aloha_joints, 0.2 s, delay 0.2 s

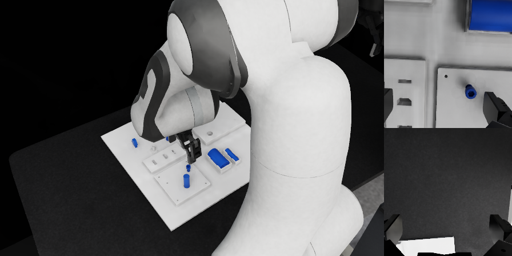R joints 0 -41 -1 -153 0 113 44, 331 -256 307, 0 1 -100, -100 0 0, 85. L joints 4 8 -11 -149 1 159 32, 442 192 66, 2 -2 -100, -100 -9 -2, 85. Camera -178 507 884, 60 -34 -73, -51 -86 -2
[0.075, 0.148, -0.189, -2.601, 0.021, 2.770, 0.561, 1.00, -0.005, -0.712, -0.019, -2.674, -0.004, 1.966, 0.769, 1.00]

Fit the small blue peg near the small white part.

[0.047, 0.298, -0.160, -2.365, 0.083, 2.664, 0.518, 1.00, -0.005, -0.712, -0.019, -2.674, -0.004, 1.966, 0.769, 1.00]
